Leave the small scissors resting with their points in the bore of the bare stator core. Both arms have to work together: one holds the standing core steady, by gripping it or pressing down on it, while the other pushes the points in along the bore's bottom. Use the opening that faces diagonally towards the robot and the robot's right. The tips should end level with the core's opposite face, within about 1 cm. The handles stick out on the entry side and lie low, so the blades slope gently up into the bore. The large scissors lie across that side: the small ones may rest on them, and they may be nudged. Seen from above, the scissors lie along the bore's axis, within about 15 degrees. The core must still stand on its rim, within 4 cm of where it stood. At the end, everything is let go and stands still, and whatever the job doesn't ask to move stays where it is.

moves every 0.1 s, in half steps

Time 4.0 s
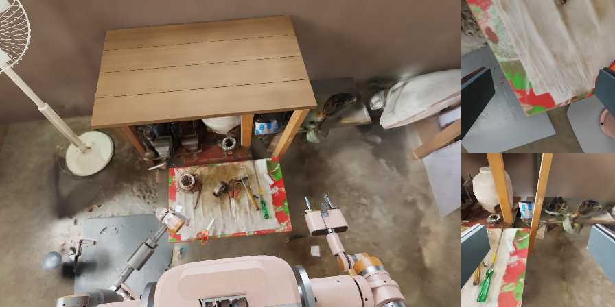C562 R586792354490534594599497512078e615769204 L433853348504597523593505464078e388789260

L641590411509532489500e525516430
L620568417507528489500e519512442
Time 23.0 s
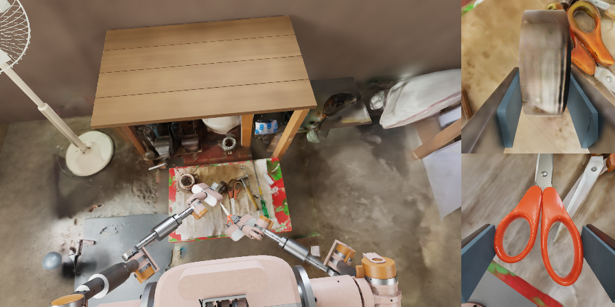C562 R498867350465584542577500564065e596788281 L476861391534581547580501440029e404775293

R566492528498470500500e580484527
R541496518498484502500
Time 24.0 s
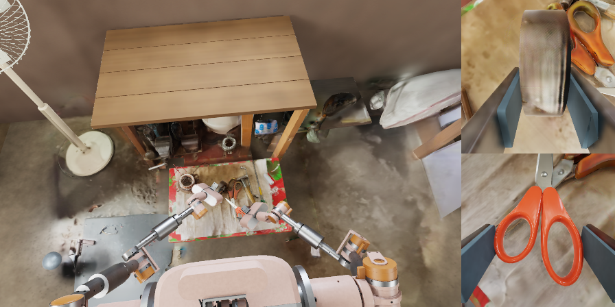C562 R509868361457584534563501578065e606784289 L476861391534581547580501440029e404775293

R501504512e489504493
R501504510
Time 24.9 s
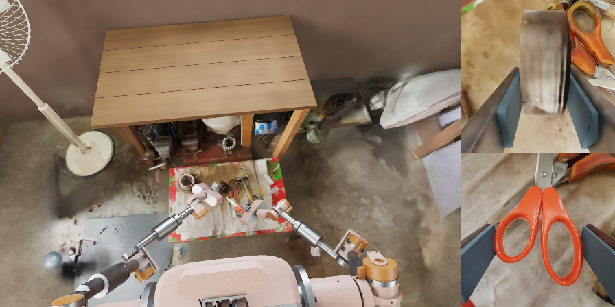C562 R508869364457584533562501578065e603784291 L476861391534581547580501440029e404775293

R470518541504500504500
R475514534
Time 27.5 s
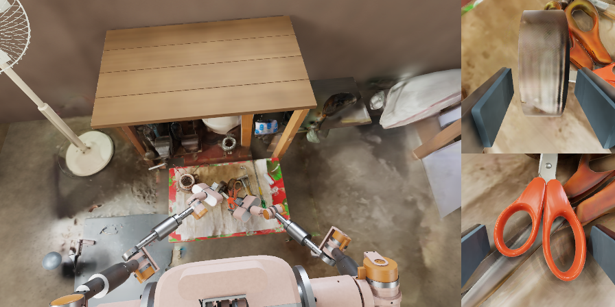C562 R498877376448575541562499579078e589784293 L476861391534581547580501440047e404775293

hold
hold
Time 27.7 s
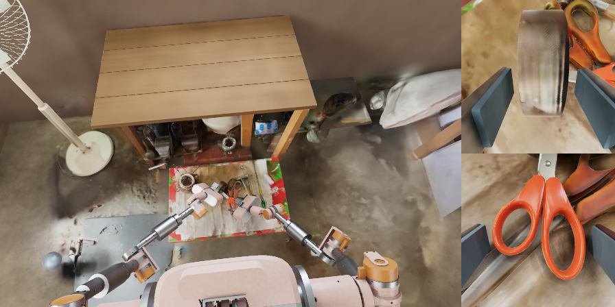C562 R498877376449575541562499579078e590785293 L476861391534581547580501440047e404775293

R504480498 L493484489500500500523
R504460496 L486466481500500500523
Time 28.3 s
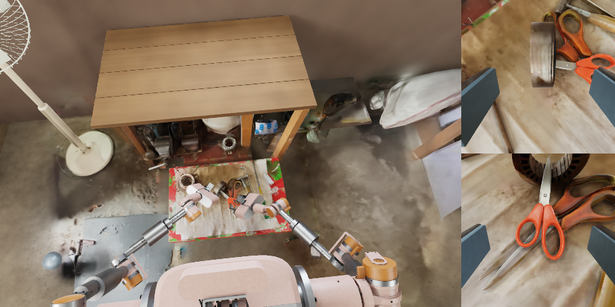C562 R501860373448575541562500579078e599786288 L471848384534581547579501439070e392778287

R513462493 L487474485
R504488498 L496492496
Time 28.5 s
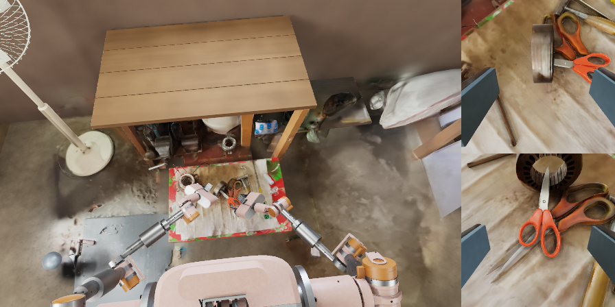C562 R501856372448575541562499579078e601786287 L470845383535581547579502439070e390779286

hold
hold
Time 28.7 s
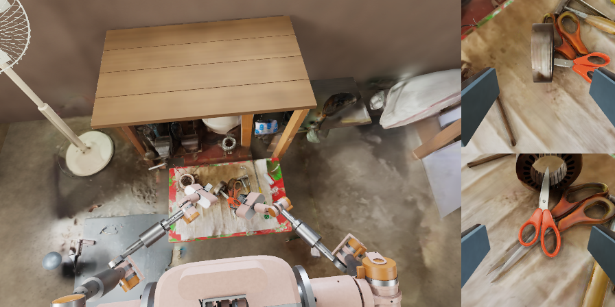C562 R501856372448575541562500579078e601786287 L470845383535581547579501439070e390779286

hold
hold
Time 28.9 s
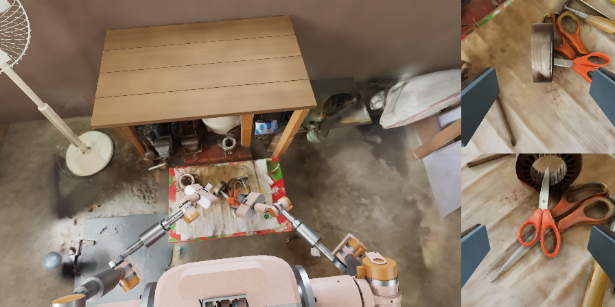C562 R502856372448575541562499579078e601786287 L470845383535581547579501439070e390779286

hold
hold
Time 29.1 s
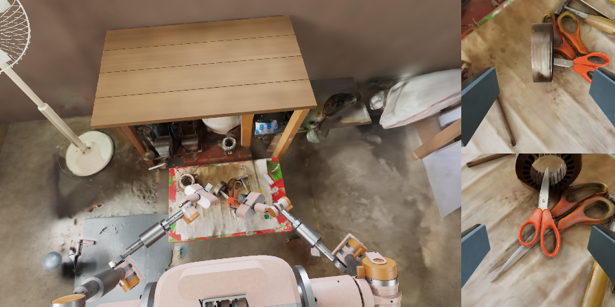C562 R502856372448575541562499579078e601786287 L470845383535581547579501439070e390779286

hold
hold
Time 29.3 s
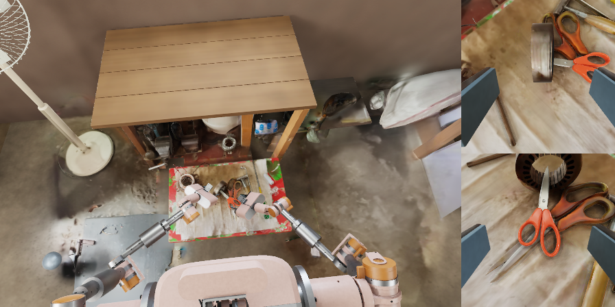C562 R502856372448575541562499579078e601786287 L470845383535581547579501439070e390779286

hold
hold
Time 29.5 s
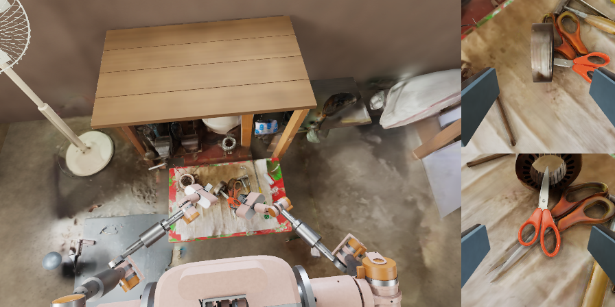C562 R502857372448575541562499579078e601786287 L470845383535581547579501439070e390779286

hold
hold
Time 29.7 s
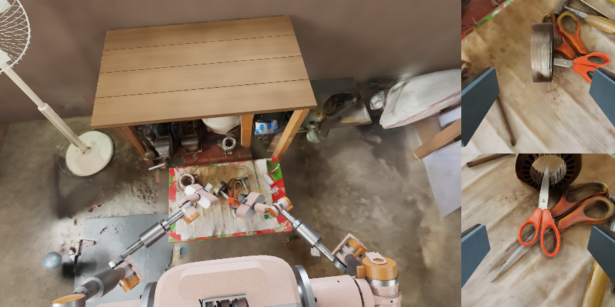C562 R502857372448575541562499579078e601786287 L470845383535581547579501439070e390779286

done
